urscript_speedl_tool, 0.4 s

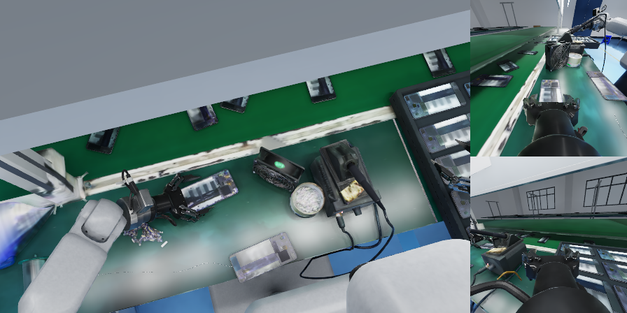R 513 906 302, -61 26 75, 79 5 62, 88. L -78 1035 230, 74 58 35, 42 0 -91, 88. Camera 1042, 0 95 30, 100 0 0

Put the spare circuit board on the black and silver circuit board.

speedl(in_tool([0.000, 0.000, 0.000, 0.00, 0.00, 0.00]), a=5) # right
rq_move(0) # right
speedl(in_tool([0.000, 0.000, 0.000, 0.00, 0.01, 0.01]), a=5) # left
rq_move(11) # left
